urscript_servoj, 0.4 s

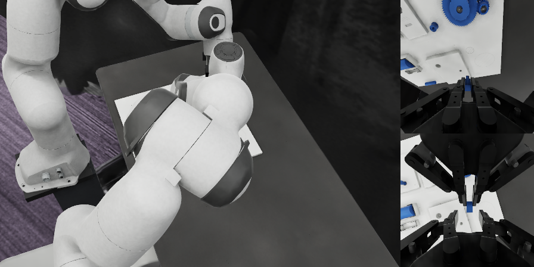R joints -10 33 49 -120 -33 149 -56, 478 148 119, 7 20 -98, 94 -34 0, 40. L joints 6 18 -2 -125 -37 120 -85, 493 185 117, -20 -55 -81, 94 -34 0, 11. Camera 86 -585 1140, 24 54 -80, 91 -41 0
servoj([-0.1778, 0.5757, 0.8488, -2.0900, -0.5792, 2.5973, -0.9803]) # right
rq_move(135) # right
servoj([0.1118, 0.3185, -0.0326, -2.1772, -0.6468, 2.1021, -1.4804]) # left
rq_move(222) # left

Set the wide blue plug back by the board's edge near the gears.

servoj([-0.1778, 0.5748, 0.8483, -2.0913, -0.5792, 2.5973, -0.9803]) # right
rq_move(255) # right
servoj([0.1118, 0.3185, -0.0326, -2.1772, -0.6468, 2.1008, -1.4804]) # left
rq_move(255) # left
